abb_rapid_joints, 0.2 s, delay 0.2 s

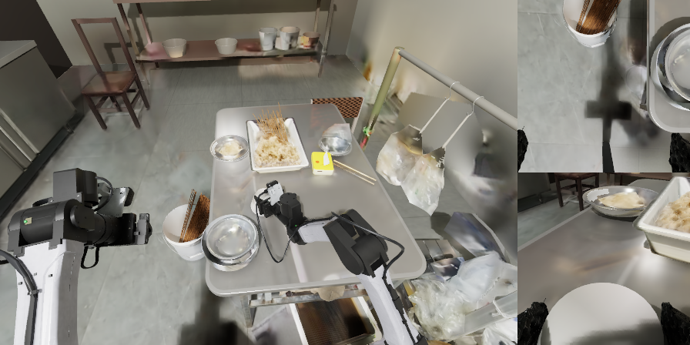R joints 29 140 82 45 -1 1, 561 3 75, 85 48 -21, 49 -87 -1, 71. L joints 13 78 99 -85 6 10, 275 353 315, 46 -1 -89, 1 -100 2, 94. Camera -50 48 838, 69 -3 -72, -6 -100 -2
T_ROB_R: MoveAbsJ [29.3,139.6,82.4,45.4,-0.7,0.8], vmax, fine, tool0;
T_ROB_R: g_MoveTo 70.7;
T_ROB_L: MoveAbsJ [12.5,77.6,99.4,-84.9,6.5,9.8], vmax, fine, tool0;
T_ROB_L: g_MoveTo 94.0;

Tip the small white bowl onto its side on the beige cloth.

T_ROB_R: MoveAbsJ [29.7,130.0,85.0,25.1,1.5,7.0], vmax, fine, tool0;
T_ROB_R: g_MoveTo 63.8;
